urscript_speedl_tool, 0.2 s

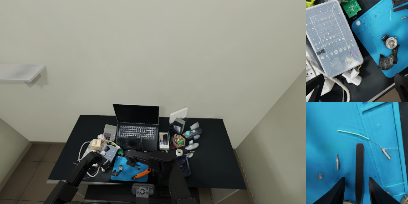R -184 1243 471, 1 100 0, 40 0 91, 32. L -393 1127 453, 22 94 26, 77 0 -64, 99. Camera 1257, -1 72 69, 100 2 0

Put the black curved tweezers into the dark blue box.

speedl(in_tool([0.000, 0.000, 0.000, 0.00, 0.00, 0.00]), a=5) # right
rq_move(170) # right
speedl(in_tool([0.000, 0.000, 0.000, 0.00, 0.00, 0.00]), a=5) # left
rq_move(2) # left
